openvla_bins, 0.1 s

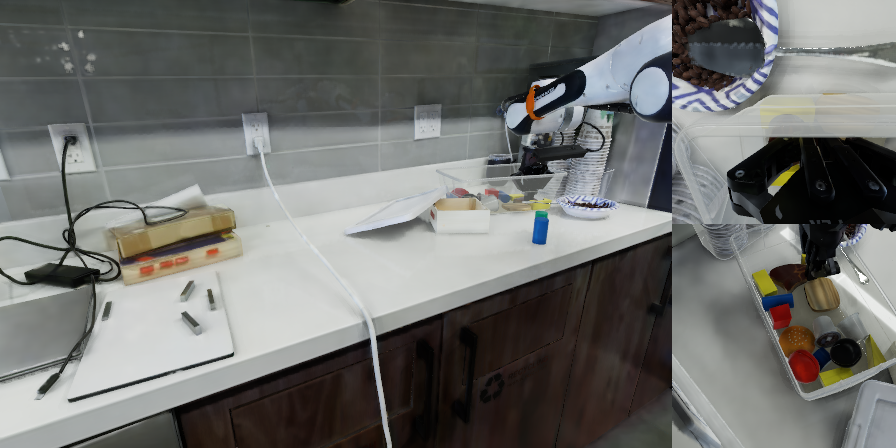R 601 -79 1104, 8 91 41, -99 12 -7, 8. Camera 329, -4 -95 -32

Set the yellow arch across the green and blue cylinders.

128 128 128 128 128 128 0
